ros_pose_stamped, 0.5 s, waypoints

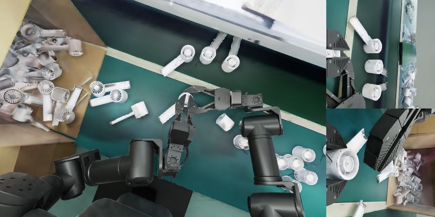R 379 -12 31, -32 88 -34, 94 34 0, 57. L 373 -13 109, 85 12 -51, 14 -99 1, 13. Camera 266 32 758, 7 4 -100, 36 -93 -1
right_pose: {position: {x: 0.3787, y: -0.0120, z: 0.0308}, orientation: {x: -0.470, y: -0.671, z: -0.330, w: 0.470}}
right_gripper: {position: 0.0566}
left_pose: {position: {x: 0.3728, y: -0.0126, z: 0.1092}, orientation: {x: -0.866, y: -0.062, z: -0.495, w: 0.031}}
left_gripper: {position: 0.0132}

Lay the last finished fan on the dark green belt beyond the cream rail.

right_pose: {position: {x: 0.3786, y: -0.0120, z: 0.0309}, orientation: {x: -0.469, y: -0.671, z: -0.331, w: 0.470}}
right_gripper: {position: 0.0163}
left_pose: {position: {x: 0.3745, y: -0.0126, z: 0.1184}, orientation: {x: -0.864, y: -0.065, z: -0.498, w: 0.028}}
left_gripper: {position: 0.0161}
